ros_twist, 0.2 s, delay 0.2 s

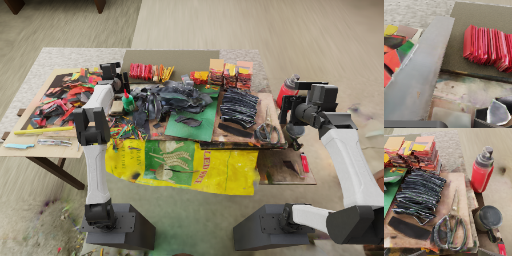R 336 -343 219, 74 0 -68, -1 -100 -1, 74. L 648 410 15, 74 15 -66, 19 -98 -1, 73. Camera -119 29 879, 53 0 -85, 0 -100 1

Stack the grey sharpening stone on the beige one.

right_twist: {linear: {x: 0.000, y: 0.000, z: 0.000}, angular: {x: 0.00, y: 0.00, z: 0.00}}
right_gripper: {position: 0.074}
left_twist: {linear: {x: -0.004, y: 0.000, z: -0.004}, angular: {x: 0.00, y: 0.00, z: 0.00}}
left_gripper: {position: 0.074}
